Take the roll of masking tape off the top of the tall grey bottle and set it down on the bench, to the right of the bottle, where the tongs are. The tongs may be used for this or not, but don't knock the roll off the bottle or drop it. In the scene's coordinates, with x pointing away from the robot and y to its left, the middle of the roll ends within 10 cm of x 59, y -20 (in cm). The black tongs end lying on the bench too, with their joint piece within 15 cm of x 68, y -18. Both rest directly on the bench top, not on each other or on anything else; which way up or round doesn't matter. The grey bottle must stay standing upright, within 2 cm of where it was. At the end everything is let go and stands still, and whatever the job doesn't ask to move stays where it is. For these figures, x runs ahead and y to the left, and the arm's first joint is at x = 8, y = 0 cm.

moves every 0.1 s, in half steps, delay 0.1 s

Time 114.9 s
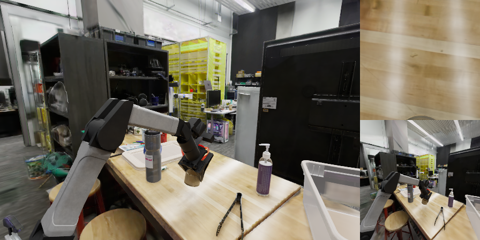C512 R515599422536582544574504432061

R558516518510506479490
R555506521511504478490
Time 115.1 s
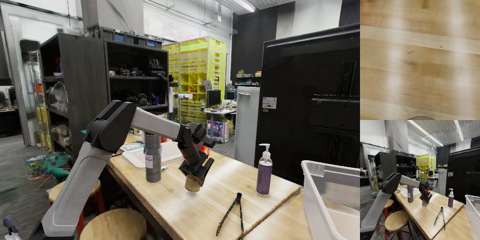C512 R516603421537582544573504432061

R550506522510504479490
R548508521509504481490
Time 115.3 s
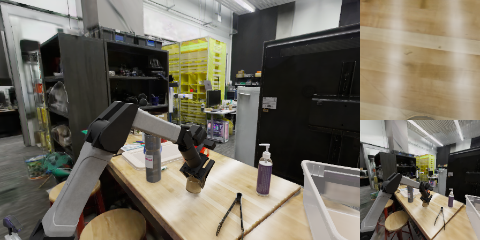C512 R516605422538581545573504432061

R547506519507504480490
R545504518507504480490
